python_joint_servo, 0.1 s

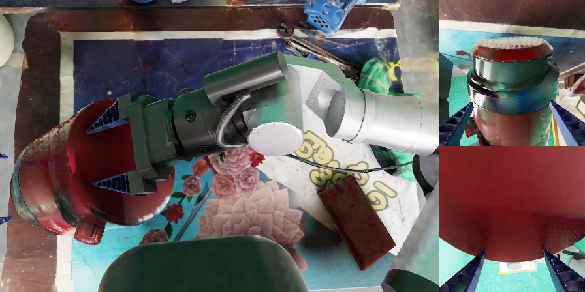R joints -72 -58 56 -120 -107 39 62, 287 100 289, -6 82 -57, -100 -7 0, 77. L joints 5 71 7 -96 124 82 0, 273 278 165, 5 -76 -65, 100 7 -1, 103. Camera 148 -13 977, 20 -10 -98, -10 -99 8
right.servo_j([-1.263, -1.016, 0.985, -2.093, -1.862, 0.686, 1.076])
right.gripper.move(0.077)
left.servo_j([0.079, 1.245, 0.126, -1.683, 2.161, 1.434, -0.008])
left.gripper.move(0.103)

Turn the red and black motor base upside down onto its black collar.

right.servo_j([-1.292, -0.993, 1.001, -2.089, -1.840, 0.690, 1.113])
right.gripper.move(0.078)
left.servo_j([0.094, 1.261, 0.153, -1.723, 2.174, 1.425, -0.040])
